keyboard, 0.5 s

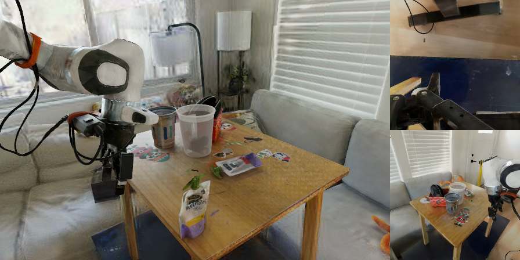R -217 375 543, -18 95 -26, -60 11 79, 88. Camera 391, -1 39 92, 100 3 0

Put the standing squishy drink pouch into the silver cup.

> d67 r75 s44 i5 q3 l3
